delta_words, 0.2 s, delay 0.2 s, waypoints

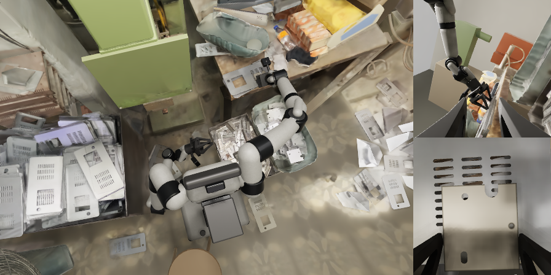R 319 1267 705, -16 89 42, 94 1 33, 73. L 14 1251 332, 92 -32 23, 38 88 -28, 30. Camera 1302, 0 96 28, 100 0 0

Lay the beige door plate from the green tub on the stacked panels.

R up 1 away 2 tipaway 1 close 5 L left 1 tipaway 0 open 1
